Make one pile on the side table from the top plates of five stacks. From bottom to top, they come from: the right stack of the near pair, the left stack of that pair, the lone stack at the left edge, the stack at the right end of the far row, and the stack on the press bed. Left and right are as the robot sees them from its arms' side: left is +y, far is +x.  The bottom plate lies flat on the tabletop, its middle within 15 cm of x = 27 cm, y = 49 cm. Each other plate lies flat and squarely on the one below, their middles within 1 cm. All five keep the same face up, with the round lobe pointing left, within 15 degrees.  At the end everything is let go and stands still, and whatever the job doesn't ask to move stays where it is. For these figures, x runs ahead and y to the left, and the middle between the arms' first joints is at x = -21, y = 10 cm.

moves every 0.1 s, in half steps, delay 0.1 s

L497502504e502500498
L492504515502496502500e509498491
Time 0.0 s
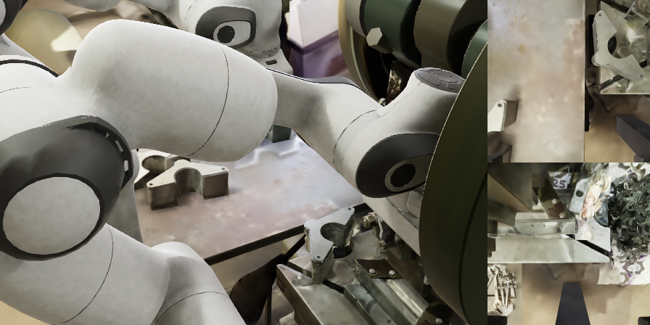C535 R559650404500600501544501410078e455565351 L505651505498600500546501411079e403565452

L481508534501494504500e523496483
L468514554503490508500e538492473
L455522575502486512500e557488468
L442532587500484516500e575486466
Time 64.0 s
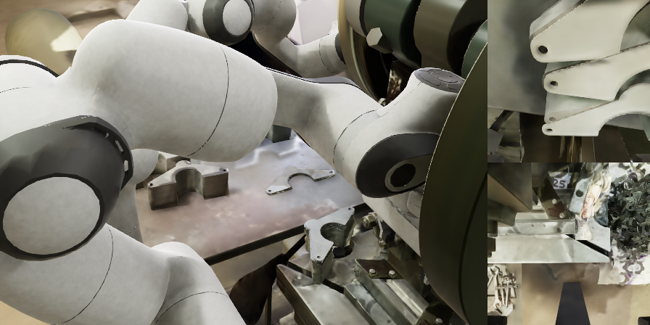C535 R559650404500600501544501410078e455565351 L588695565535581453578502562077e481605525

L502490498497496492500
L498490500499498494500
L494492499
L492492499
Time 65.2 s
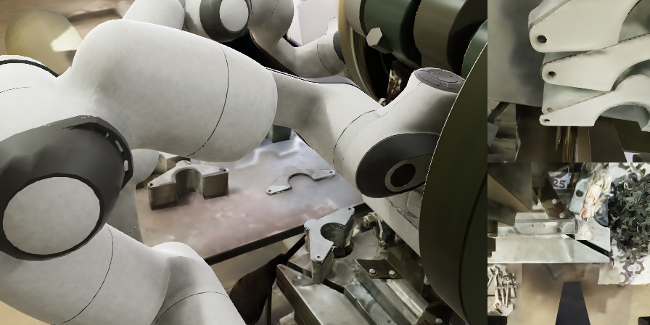C535 R559650404500600501544501410078e455565351 L588693564539579452577500564077e479603525

hold
L514514484500496500500
L529526466502492498500
L539538451502490498500
L542542445502490498500
L537538451500490500500
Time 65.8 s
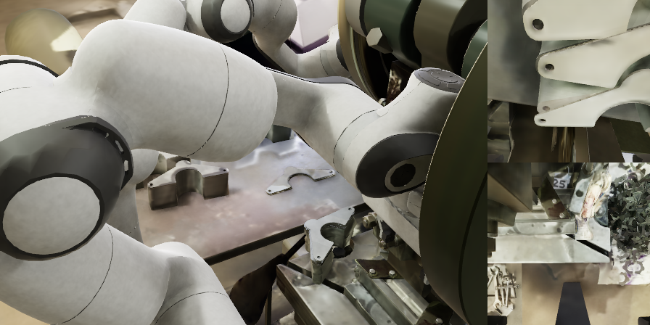C535 R559650404500600501544501410078e455565351 L591696560542579455575498566077e481603524

L528528470498490502500
L523526481498492502500
L520526489498492502500
L521530491496492501500
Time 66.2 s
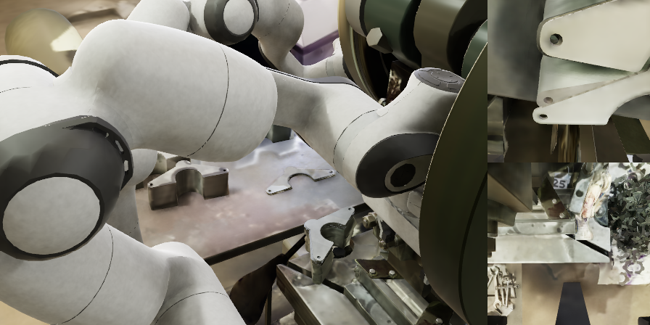C535 R559650404500600501544501410078e455565351 L594700555543579457573497568077e483603522

L521528491496492501500
L521530491496492501500
L521530493496492499500
L521528493496494499500
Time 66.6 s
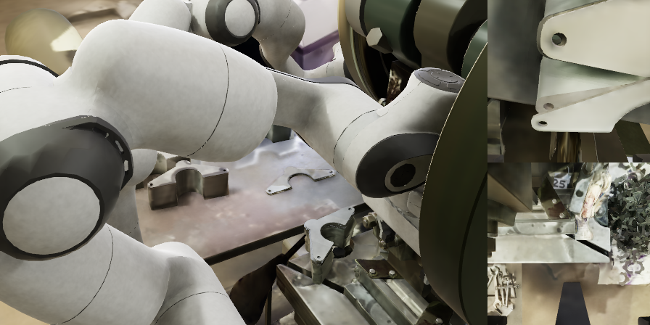C535 R559650404500600501544501410078e455565351 L594702554544579457573497569077e483604522

L521526495496494501500
L519524497
L520520499
L520516499
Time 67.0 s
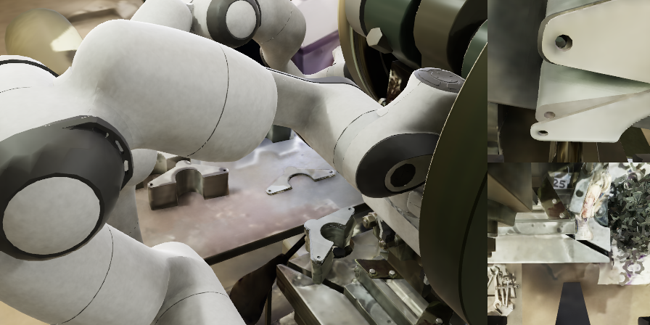C535 R559650404500600501544501410078e455565351 L594705553544579457572497569077e484605522

L520514499
L520512499
L520512501
L520512501
L520510501
L518508502
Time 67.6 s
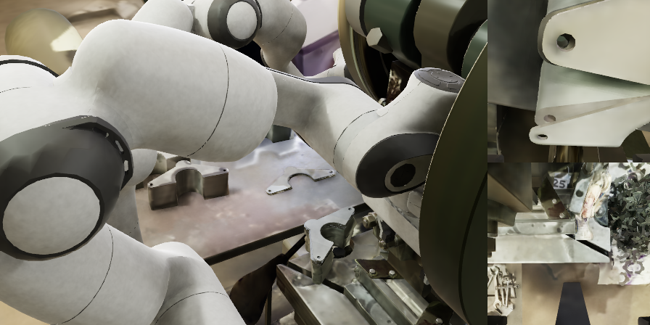C535 R559650404500600501544501410078e455565351 L595706553544579457571498570077e484606522

L512504504
L505500505
hold
L498496502
